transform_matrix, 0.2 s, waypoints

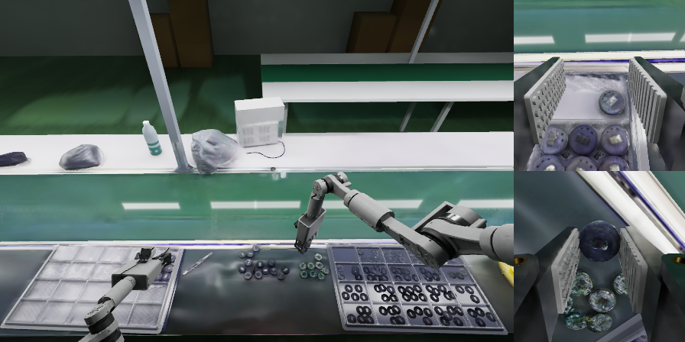R 541 -169 47, 1 1 -100, 71 -71 0, 27. L 490 342 98, 79 -2 -62, -2 -100 0, 42. Base. Camera 59 1 875, 74 1 -68, 1 -100 0
right matrix: 0.706 0.708 0.006 0.541 0.708 -0.706 0.008 -0.169 0.009 -0.001 -1.000 0.047; gripper: 0.027
left matrix: 0.617 -0.018 0.787 0.490 -0.008 -1.000 -0.016 0.342 0.787 0.004 -0.617 0.098; gripper: 0.042
base: 0.000 0.000 0.000

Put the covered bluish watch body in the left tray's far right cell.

right matrix: 0.707 0.708 0.003 0.541 0.708 -0.707 0.007 -0.167 0.007 -0.003 -1.000 0.048; gripper: 0.023
left matrix: 0.617 -0.017 0.787 0.490 -0.009 -1.000 -0.016 0.342 0.787 0.003 -0.617 0.098; gripper: 0.045
